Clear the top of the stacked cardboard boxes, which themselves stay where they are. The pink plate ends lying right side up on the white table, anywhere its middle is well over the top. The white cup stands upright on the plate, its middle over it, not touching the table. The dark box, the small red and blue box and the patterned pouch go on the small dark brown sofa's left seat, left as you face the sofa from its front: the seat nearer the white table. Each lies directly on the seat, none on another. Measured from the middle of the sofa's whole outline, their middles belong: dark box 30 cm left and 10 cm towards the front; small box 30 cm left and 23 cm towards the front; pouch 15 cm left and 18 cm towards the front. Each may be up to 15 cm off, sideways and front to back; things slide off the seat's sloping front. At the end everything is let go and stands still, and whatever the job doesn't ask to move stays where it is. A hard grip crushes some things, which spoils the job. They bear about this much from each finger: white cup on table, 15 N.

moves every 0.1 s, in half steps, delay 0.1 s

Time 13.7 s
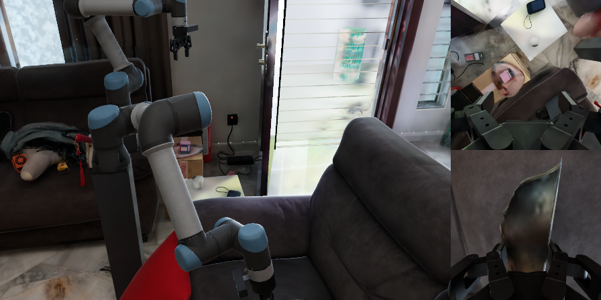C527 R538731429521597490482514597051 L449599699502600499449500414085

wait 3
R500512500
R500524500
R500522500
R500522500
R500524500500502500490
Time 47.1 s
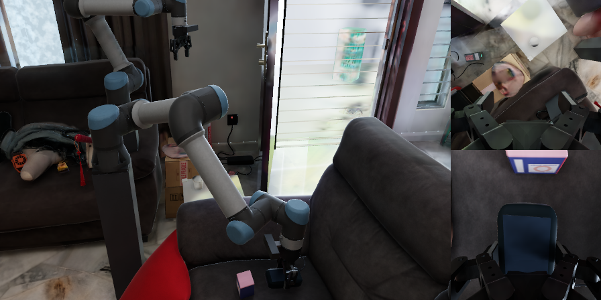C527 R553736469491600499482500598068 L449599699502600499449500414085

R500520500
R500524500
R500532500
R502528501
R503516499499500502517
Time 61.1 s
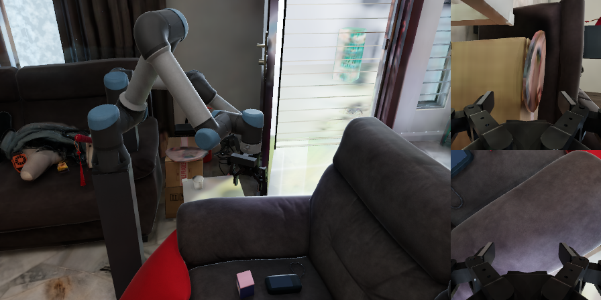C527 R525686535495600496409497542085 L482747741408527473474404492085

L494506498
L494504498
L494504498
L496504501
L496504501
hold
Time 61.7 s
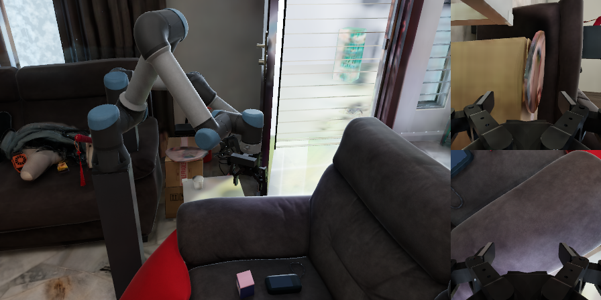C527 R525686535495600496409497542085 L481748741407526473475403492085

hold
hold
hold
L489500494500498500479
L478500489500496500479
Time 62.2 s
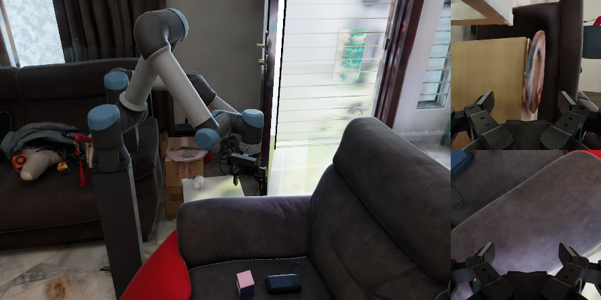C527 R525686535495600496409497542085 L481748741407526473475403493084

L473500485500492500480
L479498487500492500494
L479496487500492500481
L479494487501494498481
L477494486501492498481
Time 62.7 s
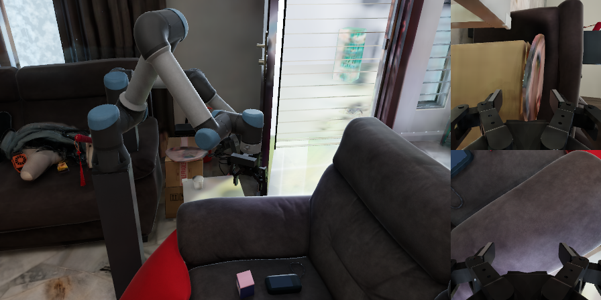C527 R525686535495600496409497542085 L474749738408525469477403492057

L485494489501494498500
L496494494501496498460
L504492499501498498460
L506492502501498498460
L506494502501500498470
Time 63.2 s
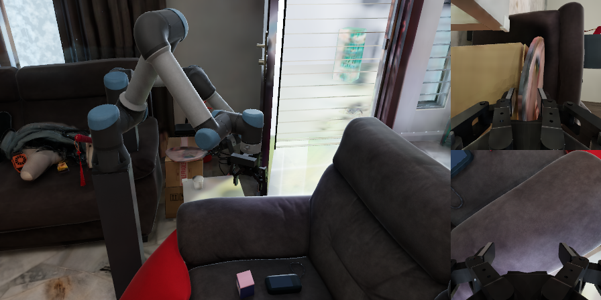C527 R525686535495600496409497542085 L471749736409525466477403491023

L506494502501500498484
L506494500501500498487
L504496499500500500487
L502498501500500500487
hold
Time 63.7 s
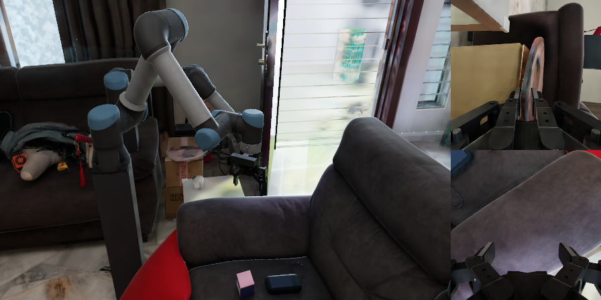C527 R525686535495600496409497542085 L472749736410526466476403491013

hold
hold
hold
L506484481
L511468459
L520442431
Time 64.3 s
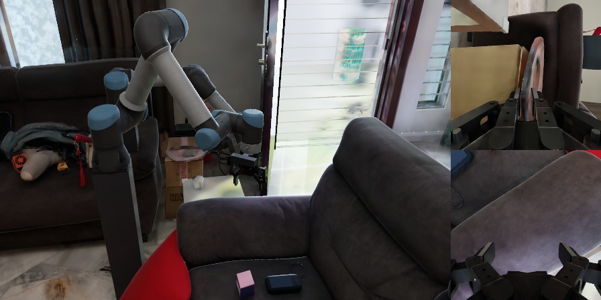C527 R525686535495600496409497542085 L472747734410526466476403491013

L525428418
L534408429503488499490
L538398449503476497490
L542388474506464496490
L544384483506462496490
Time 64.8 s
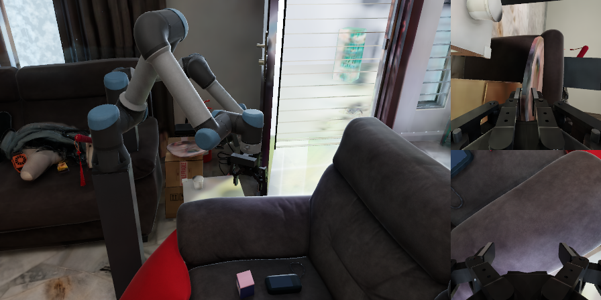C527 R525686535495600496409497542085 L479729720413527458476404487013

L536402493505466497490
L529422495503474499490
L513460498501486498490
L507482498
L498500499
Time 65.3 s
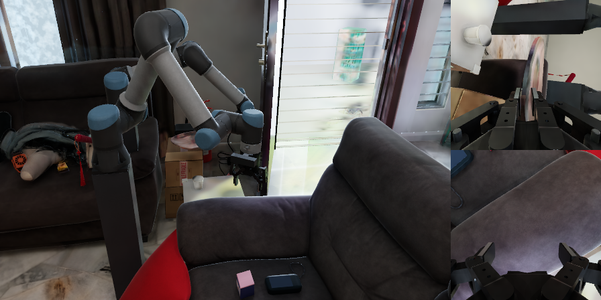C527 R525686535495600496409497542085 L485711718424530442478405480013

hold
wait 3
L506510496500494500490
L521540486503478499490
L543582472505456497490
L564618464505436497490
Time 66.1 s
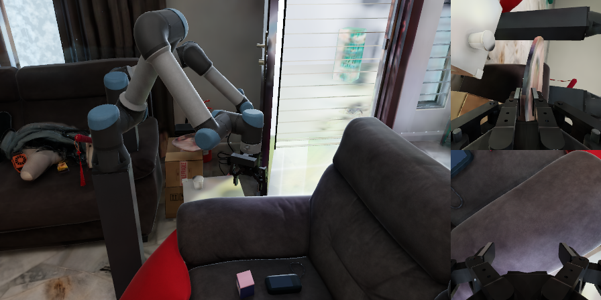C527 R525686535495600496409497542085 L488715716430531436478405477013

L578632467500424500490
L584630475494420500490
L583616489489422501490
L573594501487432502490
L554568509487446502490
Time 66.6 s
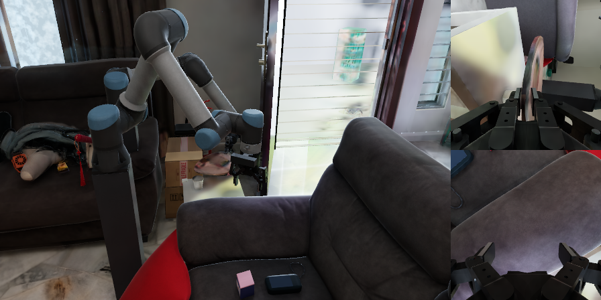C527 R525686535495600496409497542085 L507741711478530407493404471013

L531542508491466501490
L511522504496484501490
L498512499
L494510498
L494510500
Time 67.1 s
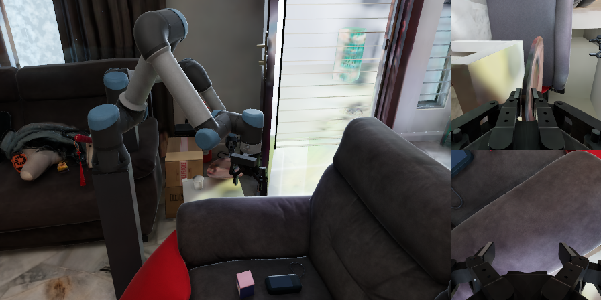C527 R525686535495600496409497542085 L513747712497525403499403475013

L494508498
L494508498
L496506499
L498504499
hold
hold
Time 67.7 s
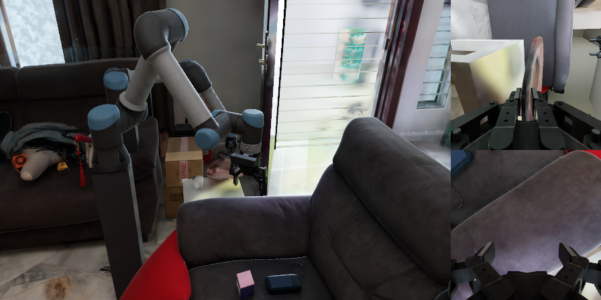C527 R525686535495600496409497542085 L512748712497524403499403476013

hold
L501512498
L499524497
L499534496
L499532496
L501532496
L501530496
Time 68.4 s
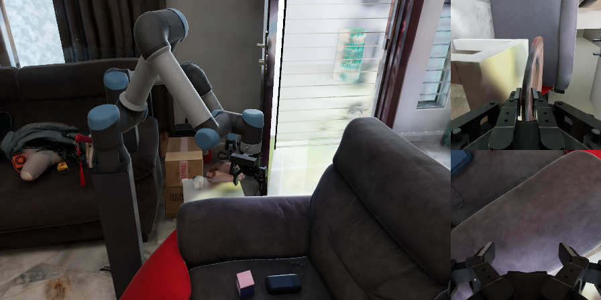C527 R525686535495600496409497542085 L512754711497524403499403476013

L502532494
L502532494
L504532495
L504532495
L502530494
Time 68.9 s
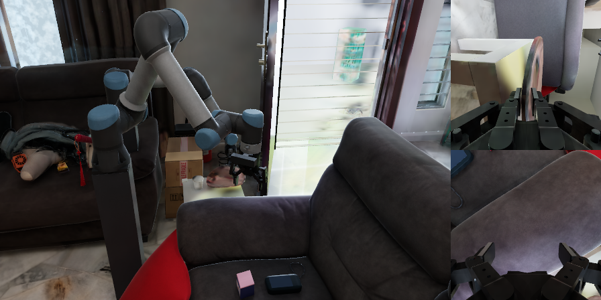C527 R525686535495600496409497542085 L512761711497524403499403476013

L502530494
L502530494
L502532494
L501526496
L503514497500500500540
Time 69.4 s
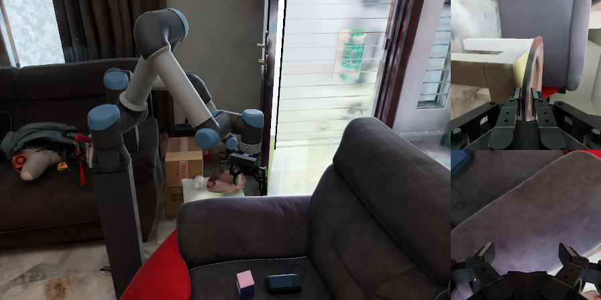C527 R525686535495600496409497542085 L512769710497524403499403476013

L503504499500500500540
L503500499499500502540
L503500499500500500535
L503500499500500500524
L501500498500500500512
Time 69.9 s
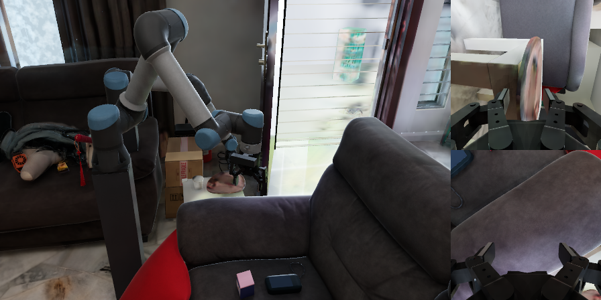C527 R525686535495600496409497542085 L512770710497524403500403476051

hold
hold
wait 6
L501484523506500500500
L502470547513500498500
L502434547528500499506
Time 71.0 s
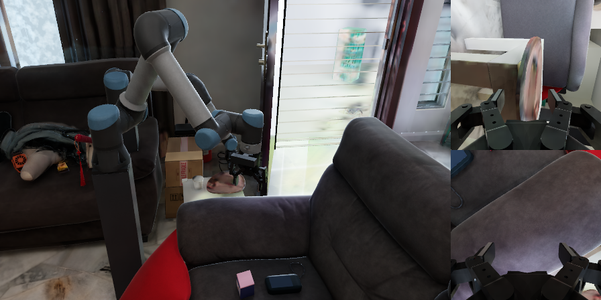C527 R525686535495600496409497542085 L512769712497526404500403474058

L502410532537500497506
L494386525538500500511
L486384529532500498505
L474384536526500498509
L468386540524500497505
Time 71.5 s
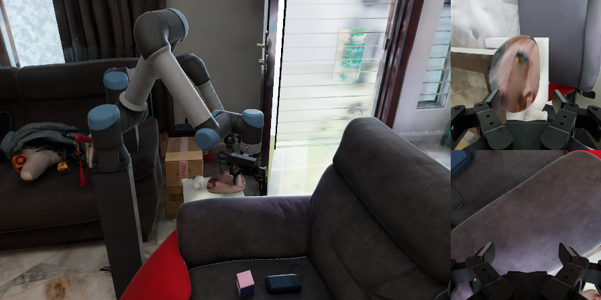C527 R525686535495600496409497542085 L510748719497549413499413451069

L462386545521500499509
L462386545521500499505
L462386545521500499509
L462386545521500499505
L467406538519500500507
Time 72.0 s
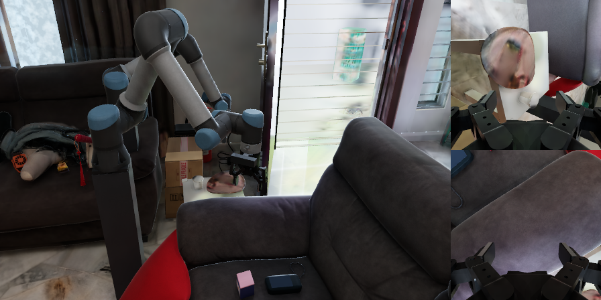C527 R525686535495600496409497542085 L501723728497563423498423437080

L473426531515500499500
L486462518509500499500
L494480511
L499496504
L499496504
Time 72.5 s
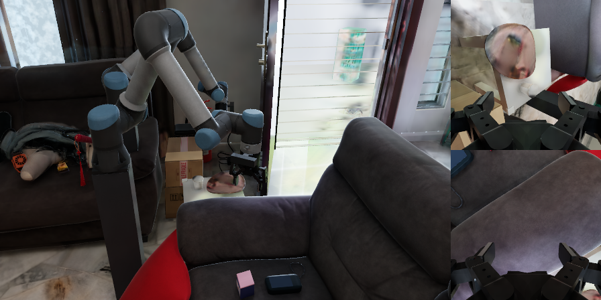C527 R525686535495600496409497542085 L497711732497569428498428431085

L499498504
L501496504
hold
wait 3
R505504512500496500500
R512518542500482500500
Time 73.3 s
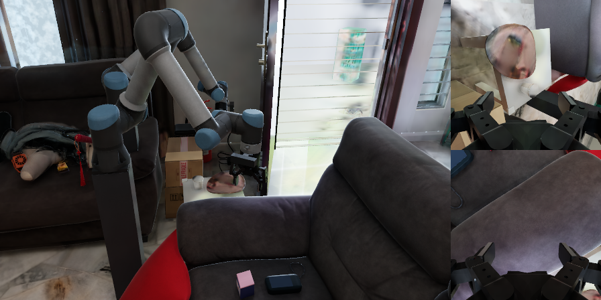C527 R525686535495600496409497542085 L497711733498570428498428430085

R522538589502464501500
R527560637502444501500
R523578682504428501500
R511594718504414501500
R489608747504404501500
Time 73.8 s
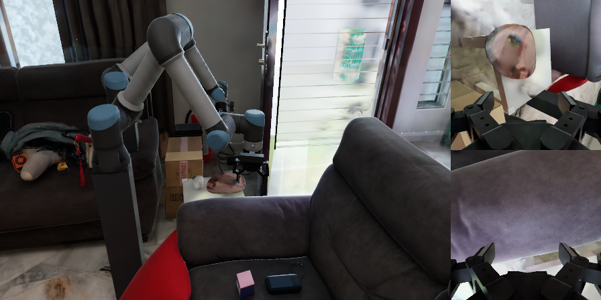C527 R529697563496600496400497505085 L497711733498570428498428430085

R462616767504396499500
R429622776504392499500
R445578676502430501500
R424580669502430501500
R394590684502418501500
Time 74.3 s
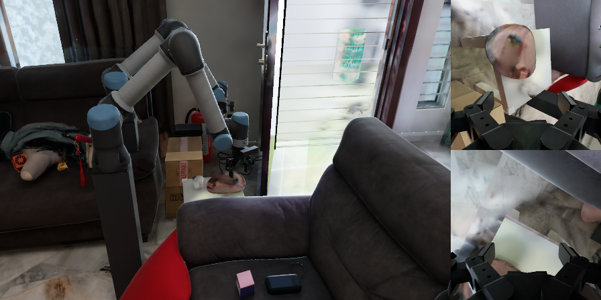C527 R520720616499600497422497437085 L497711733498570428498428430085

R404580660502430501500
R393574642502432501500
R373580639502428501500
R324602674504404501500
R334590635501418503500
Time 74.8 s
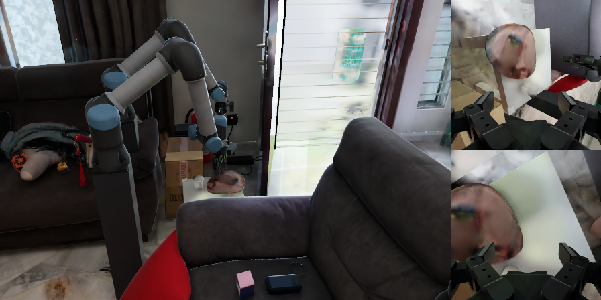C527 R493738653501600499473499404085 L497711733498570428498428430085

R353574602501432503500
R385556570502450501500
R426534539502468501500
R468516515500486500500
R491508501
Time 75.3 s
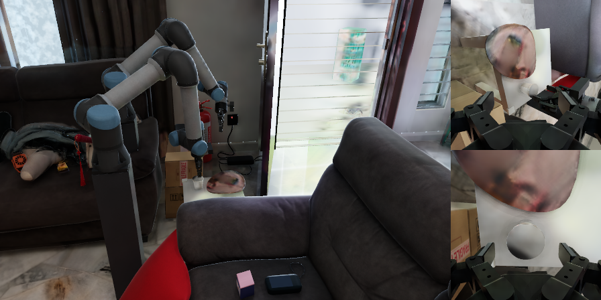C527 R466751672500600500517500401085 L497711733498570428498428430085

R499504497
R498504499
R498504499
R498504499
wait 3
R501512498
R501524498
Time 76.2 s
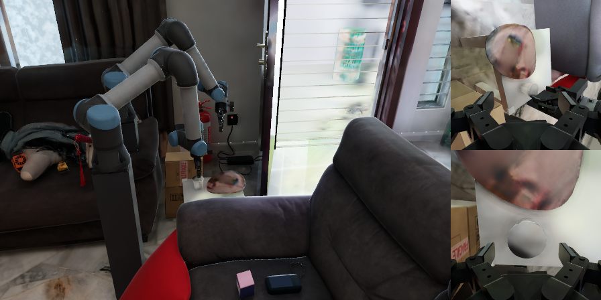C527 R466752672500600500518500402085 L497711733498570428498428430085

R501532498
R500532500500500500495
R500532500500500500495
R500532500500500500495
R501532498
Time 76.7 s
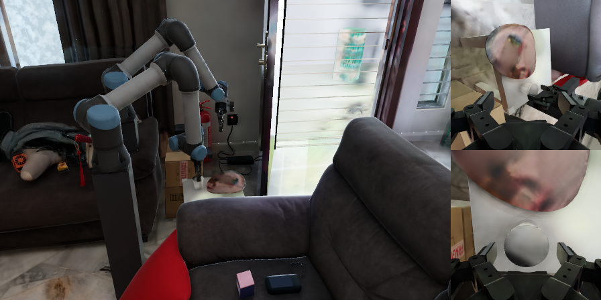C527 R466759672500600500518500402080 L497711733498570428498428430085

R500532500
R502534501
R502534501
R503526499
R501514498500500500476
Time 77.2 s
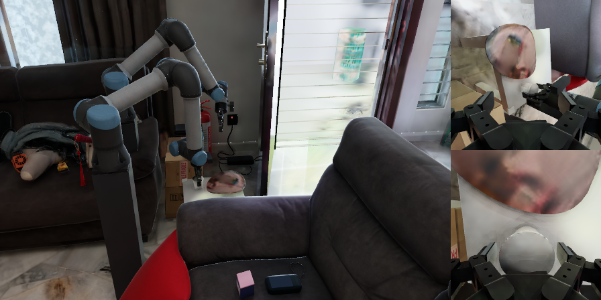C527 R466766672500600500518500402080 L497711733498570428498428430085

R500504500500500500476
R502500501502500501477
R502500501502500501493
hold
hold
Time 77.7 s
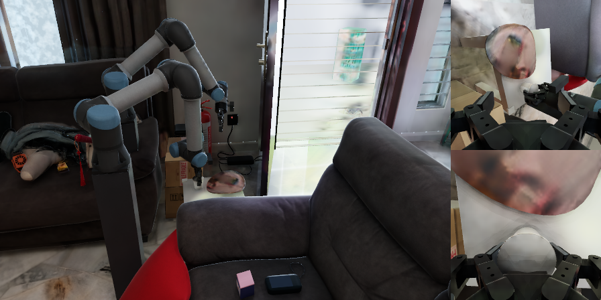C527 R466768672500600500518500402056 L497711733498570428498428430085

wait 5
R500478500
R500454500
R516424503
R533410509
R545420510
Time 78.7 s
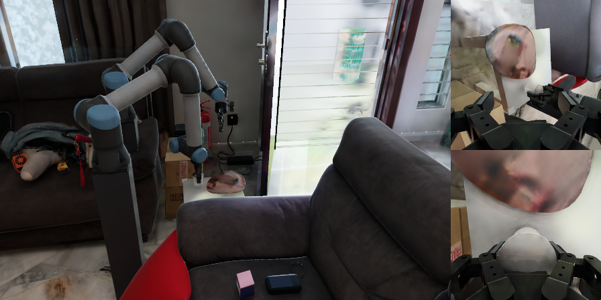C527 R467759672499600500518500402056 L497711733498570428498428430085

R543440510
R527470507
R513484506
R505492504
R505494504
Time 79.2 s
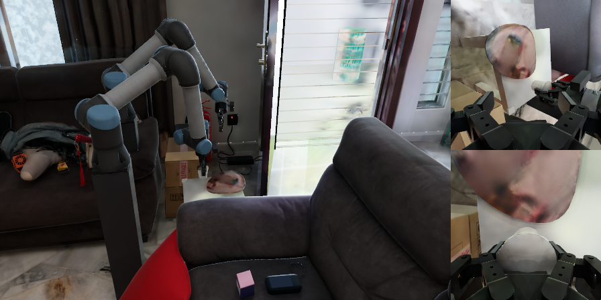C527 R473750673499600500518500402056 L497711733498570428498428430085

R503496503
hold
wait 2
R519506506
R569524520
R626548533
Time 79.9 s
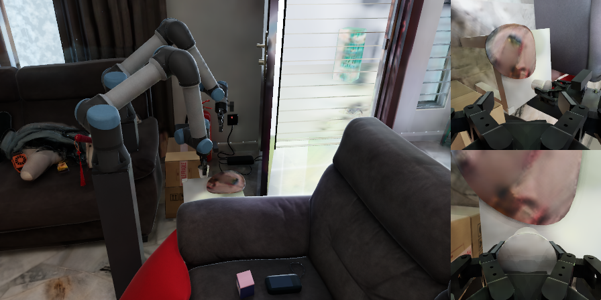C527 R475750674500600501518501402056 L497711733498570428498428430085

R660560533
R653558522
R606542509
R548524501
R509510497
